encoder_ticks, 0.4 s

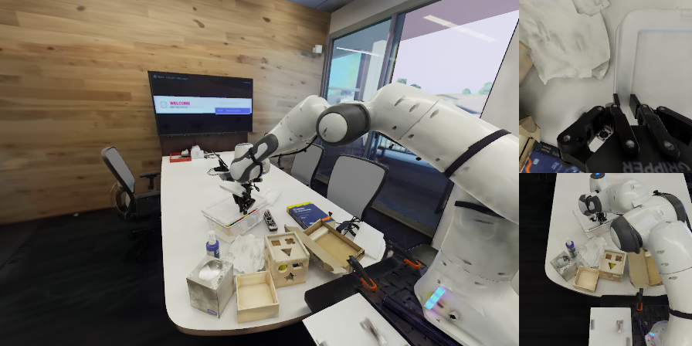R joints 28 61 -6 -73 6 135 82, 687 301 150, 3 0 -100, 88 46 3, 23. Camera -106 577 656, 86 -39 -34, -41 -91 2
2371,2740,1976,1219,2114,3582,2985,23

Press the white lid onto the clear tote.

2381,2738,1968,1176,2109,3633,2992,12
